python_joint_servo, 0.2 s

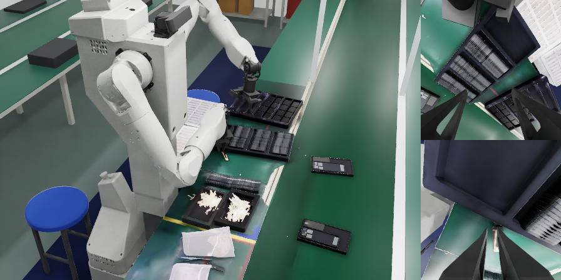R joints -33 -3 86 95 64 -53 98, 243 237 27, -1 0 -100, 82 57 -1, 18. L joints 35 98 -62 -128 -11 -7 65, 316 406 191, -6 -7 -100, -77 64 0, 84. Camera 815 -1444 1299, -29 77 -56, 94 35 0
right.servo_j([-0.567, -0.056, 1.498, 1.665, 1.109, -0.920, 1.707])
right.gripper.move(0.018)
left.servo_j([0.607, 1.707, -1.089, -2.232, -0.187, -0.123, 1.127])
left.gripper.move(0.084)

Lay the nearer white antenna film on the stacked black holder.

right.servo_j([-0.547, -0.112, 1.396, 1.767, 0.995, -0.838, 1.668])
right.gripper.move(0.050)
